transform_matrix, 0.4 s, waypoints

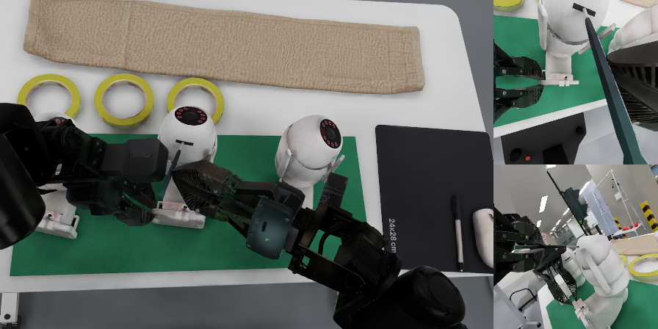R 369 -13 225, 49 85 -20, -54 12 -83, 7. L 367 33 65, -8 -46 -88, -99 14 2, 10. Camera 152 -3 851, 35 -15 -93, -5 -99 14
right matrix: 0.687 -0.540 0.486 0.369 -0.511 0.117 0.852 -0.013 -0.517 -0.834 -0.196 0.225; gripper: 0.007
left matrix: -0.112 -0.991 -0.080 0.367 -0.878 0.136 -0.459 0.033 0.465 0.019 -0.885 0.065; gripper: 0.010

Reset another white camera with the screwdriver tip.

right matrix: 0.687 -0.540 0.486 0.369 -0.511 0.117 0.852 -0.013 -0.516 -0.834 -0.195 0.225; gripper: 0.000
left gripper: 0.000
